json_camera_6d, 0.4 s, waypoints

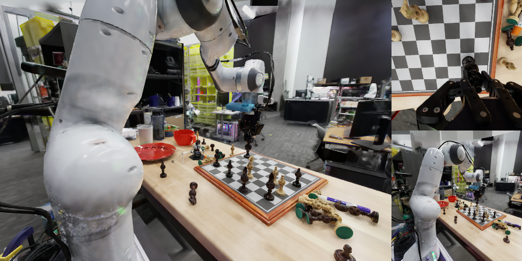R 248 42 773, 0 97 24, -49 -21 85, 27. Camera 361, -1 -97 -25
{"arm": {"position": [0.248, 0.042, 0.773], "rotation": [-0.873, 0.119, -0.473, -0.488, -0.211, 0.847], "gripper": 0.027}}

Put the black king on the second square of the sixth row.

{"arm": {"position": [0.247, 0.061, 0.776], "rotation": [-0.876, 0.123, -0.466, -0.482, -0.213, 0.850], "gripper": 0.000}}
